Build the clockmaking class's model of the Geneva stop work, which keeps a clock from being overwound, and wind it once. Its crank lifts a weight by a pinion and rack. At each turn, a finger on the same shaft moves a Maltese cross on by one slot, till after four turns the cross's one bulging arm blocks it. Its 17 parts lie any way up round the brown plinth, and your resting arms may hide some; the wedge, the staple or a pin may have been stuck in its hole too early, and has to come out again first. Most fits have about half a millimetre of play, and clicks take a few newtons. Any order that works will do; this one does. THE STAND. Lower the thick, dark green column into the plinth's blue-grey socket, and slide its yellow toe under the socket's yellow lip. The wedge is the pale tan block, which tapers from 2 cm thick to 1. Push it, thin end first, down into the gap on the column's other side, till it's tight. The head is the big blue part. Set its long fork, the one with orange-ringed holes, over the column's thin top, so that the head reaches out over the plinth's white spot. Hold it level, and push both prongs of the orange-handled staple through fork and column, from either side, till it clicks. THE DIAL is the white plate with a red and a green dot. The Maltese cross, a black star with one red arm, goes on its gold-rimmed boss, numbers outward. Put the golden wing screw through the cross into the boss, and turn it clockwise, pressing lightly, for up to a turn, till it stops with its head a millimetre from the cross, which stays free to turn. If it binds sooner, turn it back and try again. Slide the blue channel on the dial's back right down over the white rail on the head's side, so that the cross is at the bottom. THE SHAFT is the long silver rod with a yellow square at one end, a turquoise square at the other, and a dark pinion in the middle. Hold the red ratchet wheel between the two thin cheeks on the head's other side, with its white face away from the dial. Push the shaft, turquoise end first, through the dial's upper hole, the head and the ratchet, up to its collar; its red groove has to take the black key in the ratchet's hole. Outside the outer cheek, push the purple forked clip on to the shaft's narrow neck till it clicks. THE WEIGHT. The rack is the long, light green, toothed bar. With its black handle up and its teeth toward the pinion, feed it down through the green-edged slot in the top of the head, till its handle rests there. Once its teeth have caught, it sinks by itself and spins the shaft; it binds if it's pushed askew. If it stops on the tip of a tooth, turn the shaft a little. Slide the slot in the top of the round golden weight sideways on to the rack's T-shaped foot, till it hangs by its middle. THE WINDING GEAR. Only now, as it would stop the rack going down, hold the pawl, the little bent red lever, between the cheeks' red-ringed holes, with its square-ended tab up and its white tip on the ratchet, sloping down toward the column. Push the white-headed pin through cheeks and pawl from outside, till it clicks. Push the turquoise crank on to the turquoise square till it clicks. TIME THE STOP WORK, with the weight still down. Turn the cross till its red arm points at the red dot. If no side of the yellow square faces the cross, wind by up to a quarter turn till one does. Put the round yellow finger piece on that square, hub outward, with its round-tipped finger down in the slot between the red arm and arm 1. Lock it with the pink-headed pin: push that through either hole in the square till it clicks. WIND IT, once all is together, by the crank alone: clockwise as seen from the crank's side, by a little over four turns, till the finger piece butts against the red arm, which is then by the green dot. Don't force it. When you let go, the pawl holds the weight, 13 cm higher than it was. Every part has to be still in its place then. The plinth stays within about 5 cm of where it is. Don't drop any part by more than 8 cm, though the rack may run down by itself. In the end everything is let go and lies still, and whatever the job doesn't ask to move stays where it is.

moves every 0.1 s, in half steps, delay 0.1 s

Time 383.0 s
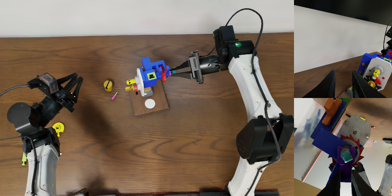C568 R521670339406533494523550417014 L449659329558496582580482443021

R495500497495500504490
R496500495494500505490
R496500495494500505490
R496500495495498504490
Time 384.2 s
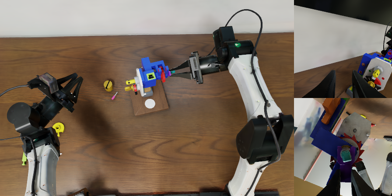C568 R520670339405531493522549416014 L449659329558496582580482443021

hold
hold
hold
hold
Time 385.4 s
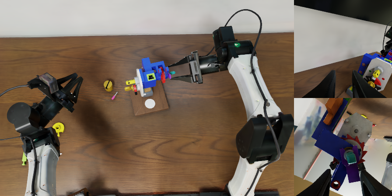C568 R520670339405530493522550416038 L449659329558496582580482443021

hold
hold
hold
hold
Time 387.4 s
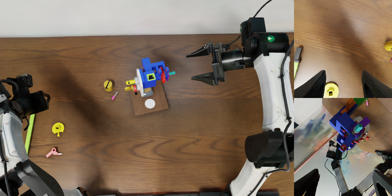C568 R535650333411545510531574440069 L403700323505586550596482521045

R517458448535504474500 L402566453427514521500
R512500483514504483500 L407568449427520518500
R506518501503502487500 L410570450426524517500
R501516504499500493500 L417574449429528511500
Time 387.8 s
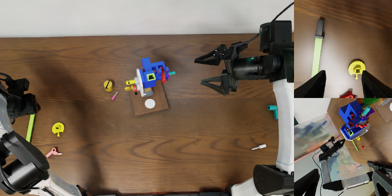C568 R538643326416551520536579450069 L392709316504599515598493520045

R498510501 L421578448432530509500
R497508500 L439572457449524508500
R497506500 L454560466465518508500
R496506501 L471534477481512505500
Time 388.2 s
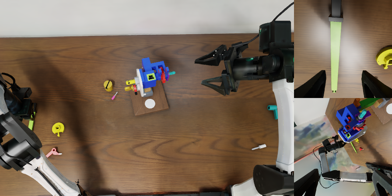C568 R538644327418553520538578450069 L383721310502598482600499509045

R497504500 L480514485488508502500
R498504501 L485508491493504501500
L489510493
L494514492
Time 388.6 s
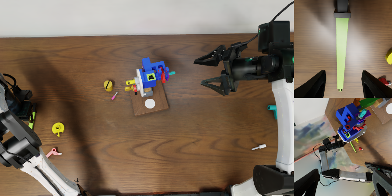C568 R538644326418553520538578450069 L381722308499598478600502505045

L494514492
L495512494
L496506495
hold
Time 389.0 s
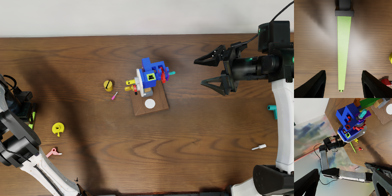C568 R538644326418553520539578451069 L380724307500597476600501505045

hold
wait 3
L501504494
L501506489
L500510484500502500500
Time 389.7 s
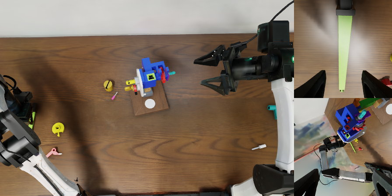C568 R538645327418553519539578451069 L380724307500597476600501505045

L504512479
L503508482
L503502482
L501492489
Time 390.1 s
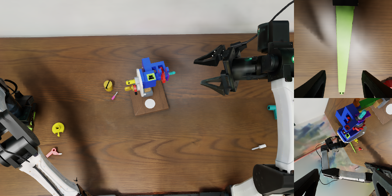C568 R538645327418553519539578451069 L380728304502596474600499504045

L501484494504502505500
L500480500505502506500
L500480500507502505500
L501478502507502505500
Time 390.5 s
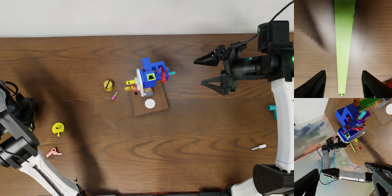C568 R538645327418553519539578451069 L380729303502596473600499504045

L501478502507502505500
L500480503505500503500
L501490502
hold
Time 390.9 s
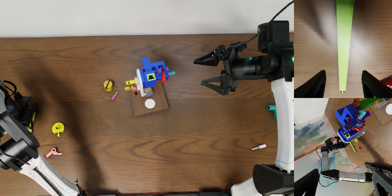C568 R538645327418553519539578450069 L380726303500597475600501503045

hold
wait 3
L500506500
L500510497
L499514496
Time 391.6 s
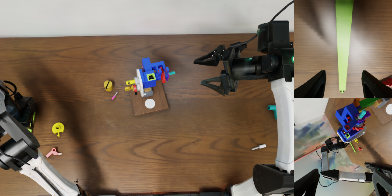C568 R538645327418553519539578450069 L380727303500597475600501503045

L501516494
L499516496
L499516493
L498516494
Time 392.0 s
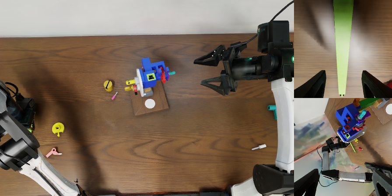C568 R538645327418553519539578450069 L381729303500597475600501503045

L499516493
L498516494
L499518493
L498518494
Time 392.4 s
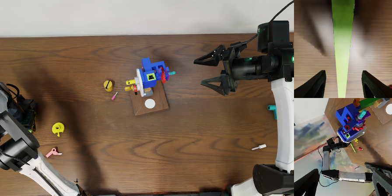C568 R538645327418553519539578450069 L381731302500597476600501503045

L499518493
L499520493
L500522490
L499518493
